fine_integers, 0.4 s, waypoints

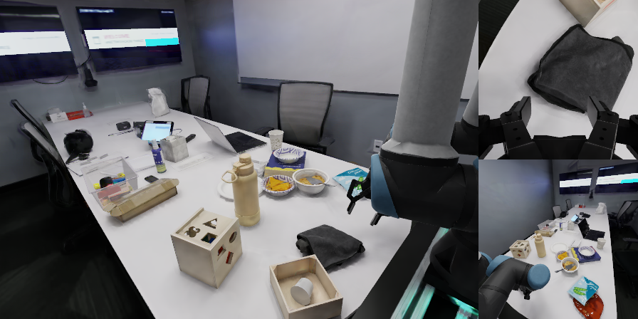R 258 -91 104, 11 53 -84, 92 26 29, 58. Camera 28 535 589, 71 -56 -42, -65 -76 -9
25752,-9130,10371,-16146,-23164,-7593,5765

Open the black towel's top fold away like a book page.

25352,-8705,8796,-11396,-25892,-9822,5806
